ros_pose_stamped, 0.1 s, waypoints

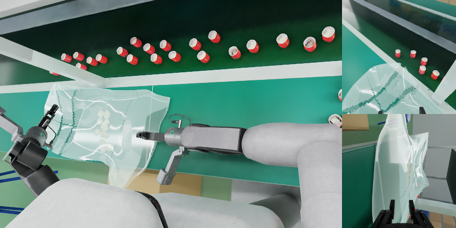R 223 377 41, 4 95 -30, 6 30 95, 25. L 263 667 205, 51 57 -64, 75 -67 0, 70. Camera 155 -208 866, 15 50 -85, 9 -87 -49
right_pose: {position: {x: 0.2230, y: 0.3767, z: 0.0409}, orientation: {x: 0.036, y: 0.806, z: 0.590, w: 0.001}}
right_gripper: {position: 0.0253}
left_pose: {position: {x: 0.2625, y: 0.6665, z: 0.2048}, orientation: {x: -0.827, y: -0.370, z: -0.387, w: 0.173}}
left_gripper: {position: 0.0704}

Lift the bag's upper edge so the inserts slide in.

right_pose: {position: {x: 0.2238, y: 0.3764, z: 0.0417}, orientation: {x: 0.035, y: 0.807, z: 0.590, w: 0.004}}
right_gripper: {position: 0.0264}
left_pose: {position: {x: 0.2631, y: 0.6663, z: 0.2050}, orientation: {x: -0.829, y: -0.367, z: -0.385, w: 0.171}}
